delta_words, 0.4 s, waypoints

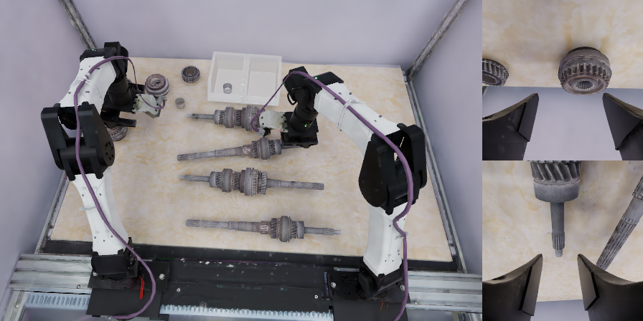R 187 756 469, -9 99 8, -8 -9 99, 49. L -389 755 561, -15 99 7, -8 6 -99, 90. Camera 840, 0 89 46, 100 0 0

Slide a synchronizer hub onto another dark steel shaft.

R close 1 L left 61 down 21 near 4 tipaway 1 ccw 1 tipleft 12 open 1
